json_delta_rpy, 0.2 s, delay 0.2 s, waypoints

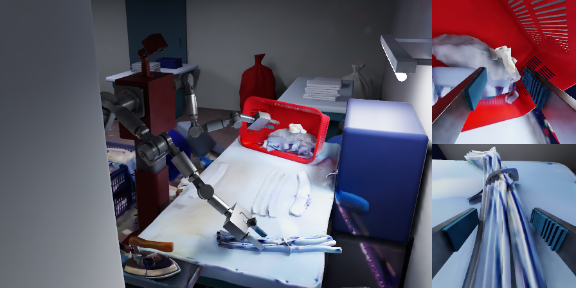R 684 -352 28, 78 9 -62, 10 -99 -1, 73. L 508 682 185, 70 64 -31, 64 -38 67, 51. Camera 953 -1612 899, -32 88 -34, 94 34 0

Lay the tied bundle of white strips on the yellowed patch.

{"right": {"position": {"x": -0.5, "y": 1.3, "z": -8.5}, "rotation": {"roll": -0.2, "pitch": 0.2, "yaw": 0.2}, "grip": 1.00}, "left": {"position": {"x": -0.2, "y": 0.6, "z": 0.3}, "rotation": {"roll": -0.2, "pitch": 0.3, "yaw": -0.1}}}
